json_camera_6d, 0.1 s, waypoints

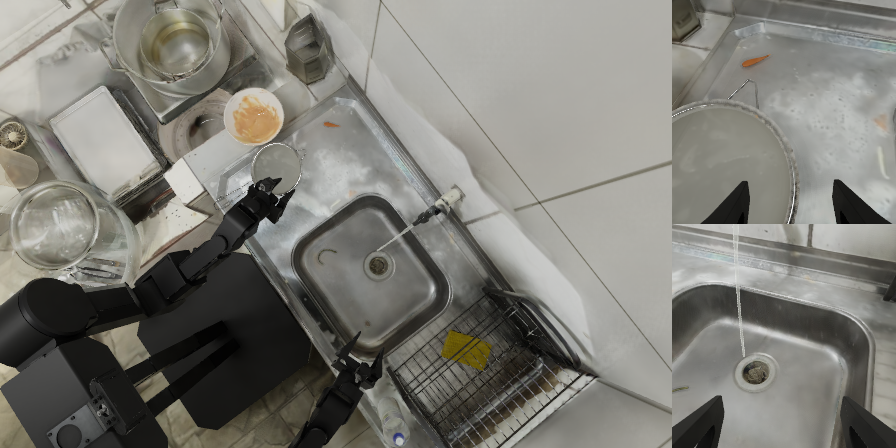R 82 294 986, 51 -71 49, 83 56 -6, 65. L -136 -98 1070, 58 -58 58, 76 64 -12, 45. Camera 1287, 0 -10 -99
{"right": {"position": [0.082, 0.294, 0.986], "rotation": [0.232, -0.434, -0.870, 0.828, 0.558, -0.058], "gripper": 0.065}, "left": {"position": [-0.136, -0.098, 1.070], "rotation": [0.302, -0.505, -0.809, 0.758, 0.642, -0.118], "gripper": 0.045}}

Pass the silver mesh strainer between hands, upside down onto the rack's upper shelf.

{"right": {"position": [0.082, 0.294, 0.987], "rotation": [0.240, -0.428, -0.871, 0.821, 0.568, -0.052], "gripper": 0.065}, "left": {"position": [-0.121, -0.104, 1.116], "rotation": [0.325, -0.542, -0.775, 0.757, 0.640, -0.130], "gripper": 0.046}}
